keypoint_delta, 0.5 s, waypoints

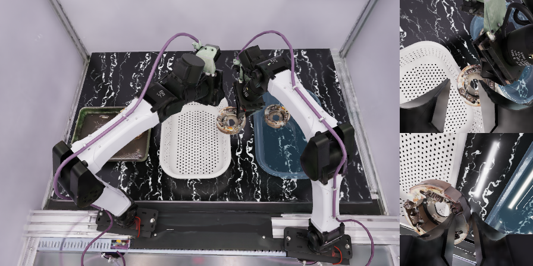R 104 800 502, -28 94 21, 94 22 26, 23. L 19 688 512, 55 52 65, 83 -23 -52, 41. Camera 973, -4 88 48, 100 4 0

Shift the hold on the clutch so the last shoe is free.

R504480499501498497455491489 L498526503507522466505521481
